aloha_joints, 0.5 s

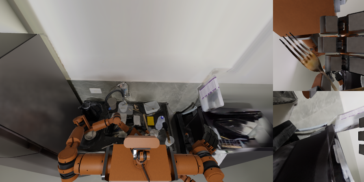R joints 65 -63 -125 -117 -126 101 121, 245 -483 315, 79 -1 -61, 0 100 -3, 114, tips -129 -30 147, -227 -163 110, -205 -195 107, -176 -221 96. L joints -144 -77 -20 95 -91 -68 53, 229 -94 321, -19 -56 81, -92 -20 -35, 8, tips -135 67 121, -115 87 112, -81 102 111, -58 125 100. Camera -120 35 1258, 68 -2 -74, 0 -100 3
[-2.514, -1.337, -0.356, 1.657, -1.597, -1.190, 0.917, 0.07, -0.135, 0.067, 0.121, -0.115, 0.087, 0.112, -0.081, 0.102, 0.111, -0.058, 0.125, 0.100, 1.135, -1.099, -2.174, -2.048, -2.205, 1.763, 2.118, 1.00, -0.129, -0.030, 0.147, -0.227, -0.163, 0.110, -0.205, -0.195, 0.107, -0.176, -0.221, 0.096]

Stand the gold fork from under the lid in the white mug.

[-2.508, -1.424, -0.373, 1.609, -1.732, -1.234, 0.401, 0.06, -0.135, 0.067, 0.121, -0.116, 0.087, 0.112, -0.081, 0.102, 0.111, -0.058, 0.125, 0.100, 1.135, -1.099, -2.174, -2.048, -2.205, 1.763, 2.118, 1.00, -0.129, -0.030, 0.147, -0.227, -0.163, 0.110, -0.204, -0.195, 0.108, -0.175, -0.220, 0.096]
